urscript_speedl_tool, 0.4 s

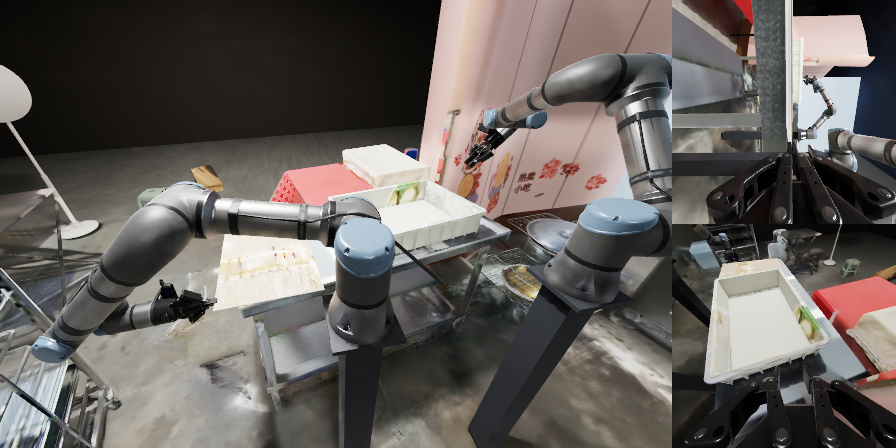R 645 420 1266, -64 77 -5, -7 1 100, 40. L -402 665 618, 96 0 27, 0 -100 0, 3. Camera 671, 0 51 86, 100 0 0

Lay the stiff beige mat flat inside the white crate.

speedl(in_tool([0.000, 0.000, 0.000, 0.00, 0.00, 0.00]), a=5) # right
rq_move(139) # right
speedl(in_tool([-0.061, 0.001, -0.068, -0.01, -0.15, 0.00]), a=5) # left
rq_move(254) # left
